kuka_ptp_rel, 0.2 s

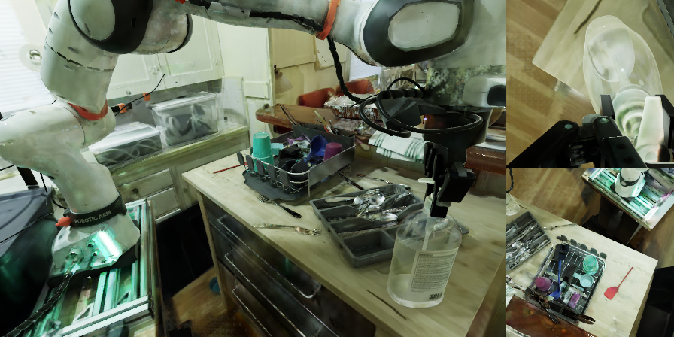R joints -36 41 -1 -70 -1 112 4, 595 -454 227, -2 -2 -100, 66 75 -2, 31. Camera 203 -671 490, 30 85 -43, 92 -38 -10

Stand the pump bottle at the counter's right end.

PTP_REL {A1 0.03, A2 -0.12, A3 -0.02, A4 -0.11, A5 -0.02, A6 0.00, A7 0.07}
GRIP(0.0)
